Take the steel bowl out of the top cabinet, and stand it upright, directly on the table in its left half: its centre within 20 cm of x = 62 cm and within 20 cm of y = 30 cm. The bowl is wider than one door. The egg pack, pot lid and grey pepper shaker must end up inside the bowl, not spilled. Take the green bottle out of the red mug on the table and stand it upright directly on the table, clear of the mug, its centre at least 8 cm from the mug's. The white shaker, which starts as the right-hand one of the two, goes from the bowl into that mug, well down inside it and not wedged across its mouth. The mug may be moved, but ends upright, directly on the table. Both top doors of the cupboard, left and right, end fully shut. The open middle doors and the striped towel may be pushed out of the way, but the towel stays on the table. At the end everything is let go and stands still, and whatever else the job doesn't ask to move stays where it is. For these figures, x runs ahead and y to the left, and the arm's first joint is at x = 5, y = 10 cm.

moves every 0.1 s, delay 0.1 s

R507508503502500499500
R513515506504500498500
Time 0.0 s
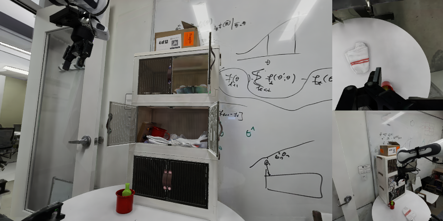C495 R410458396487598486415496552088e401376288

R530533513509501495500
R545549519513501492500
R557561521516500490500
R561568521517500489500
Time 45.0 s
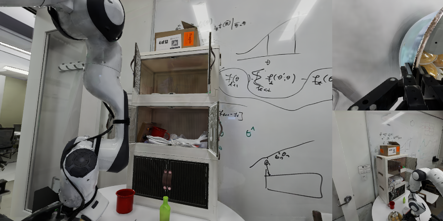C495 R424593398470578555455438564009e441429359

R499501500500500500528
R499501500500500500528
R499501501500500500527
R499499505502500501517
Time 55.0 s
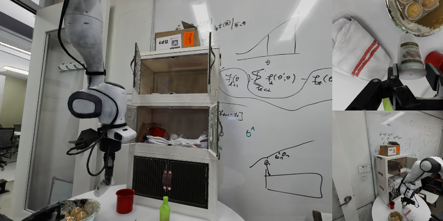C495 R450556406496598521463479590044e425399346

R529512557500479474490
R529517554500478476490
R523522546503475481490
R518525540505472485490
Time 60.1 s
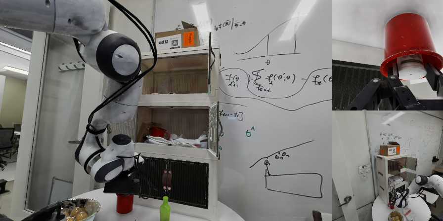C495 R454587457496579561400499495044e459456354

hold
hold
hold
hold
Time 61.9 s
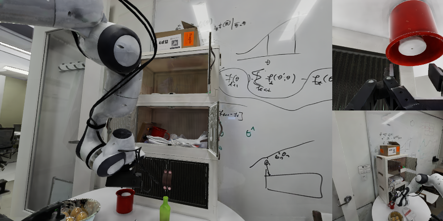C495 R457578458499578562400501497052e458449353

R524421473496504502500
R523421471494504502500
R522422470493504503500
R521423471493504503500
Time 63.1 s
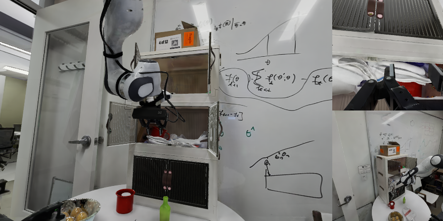C495 R486514450509580559401500515052e452400328

R520431474494504502500
R520430476494504502500
R521429479495503501500
R519428479496502501500
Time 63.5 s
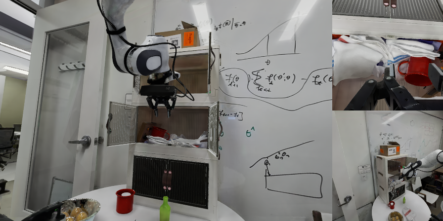C495 R497490445512582555402500521052e443389318

R517428478497501501500
R516429476498500501500
R515429476
R515429476498498501500
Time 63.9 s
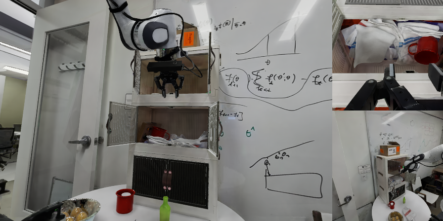C495 R505468440515583554404500527052e434383312

R515429477
R515429478499497500500
R515430478499497500500
R516431478
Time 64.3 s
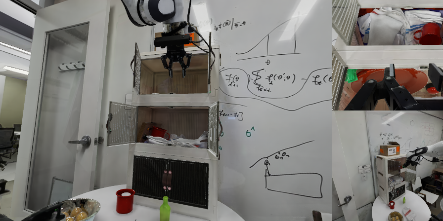C495 R511445435517582554404500530052e427380309

R517431478499497501500
R518430479499497501500
R519430480500498501500
R522435479
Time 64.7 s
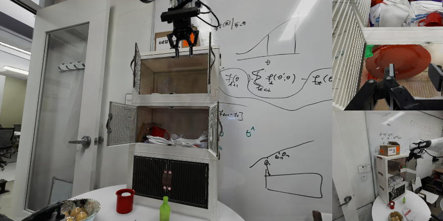C495 R518422429518582554405501531052e424379307

R525439479
R532459478498498502500
R540477480499498503500
R542493482499498503500
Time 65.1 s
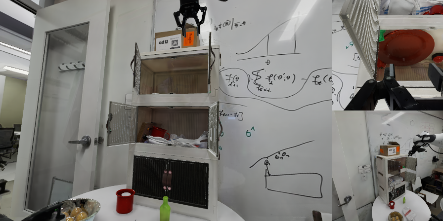C495 R525403422520582554405502532052e427380307

R545503482499498503500
R546507482499497503500
R545508481499497503500
R534506486499496502500
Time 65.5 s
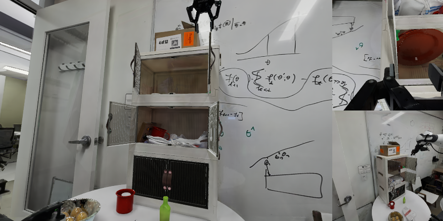C495 R538403416520582554406501534052e436383307

R535507486499495501500
R536508485499495501500
R538509483499495500500
R534522489499494500500
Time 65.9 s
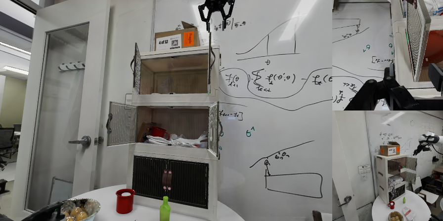C495 R548404412520582553407500536052e445387307

R527534496499494500500
R517532501499494500500
R501533508499495499500
R489533513499495498500
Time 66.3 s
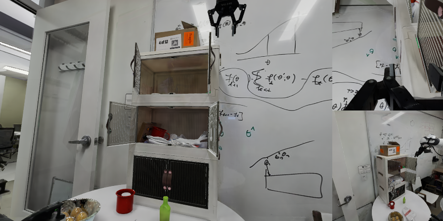C495 R556412410518583553406498535052e450390308

R484528512499496498500
R470521512499496498500
R459513510499496498500
R454507507499497498500
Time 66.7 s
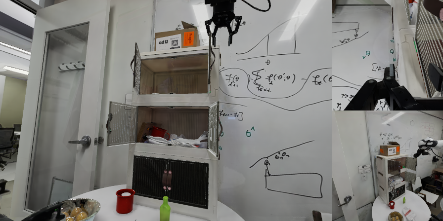C495 R553419415517583554406497534052e449390308

R450506508498497498500
R450507509498498498500
R452508510
R455509516
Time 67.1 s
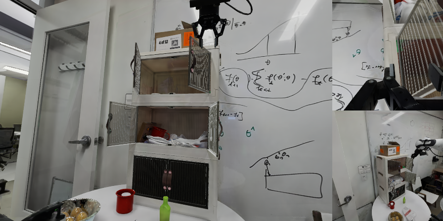C495 R540418421517583554405499532052e440385308

R458510521
R461509524
R464509528
R468508531
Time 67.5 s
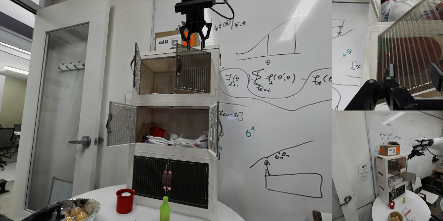C495 R528418428516583554405498532052e434382309

R472508531
R476508535
R482508537
R488507535
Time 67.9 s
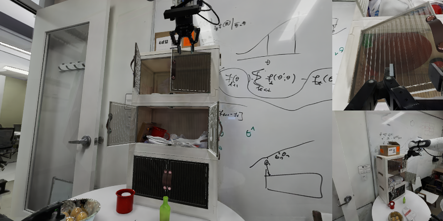C495 R518419437518583553405500532052e433382311

R495505534
R501503530
R504503526
R505503523
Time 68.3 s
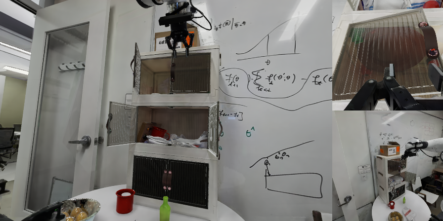C495 R514420446519583552406501533052e435384314

R505503516
R504503514
R504502512
R504502512
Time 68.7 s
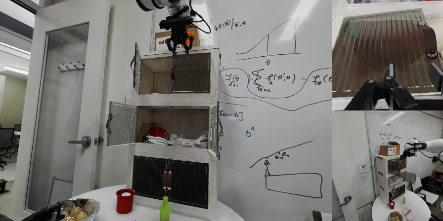C495 R515420451518583553406500533052e439387317

R504503511
R504504509
R504504507
R504504504
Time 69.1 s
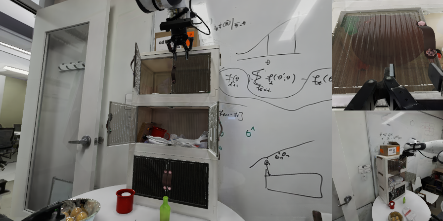C495 R515420454519582554406500533052e440388319

R503504502
R503504501
R503504501
R503504501
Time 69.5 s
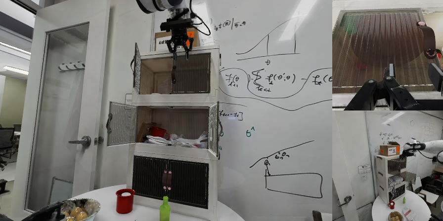C495 R515420454518582554405500533052e441389319

R503504501
R502503502
R501502502
R500501502
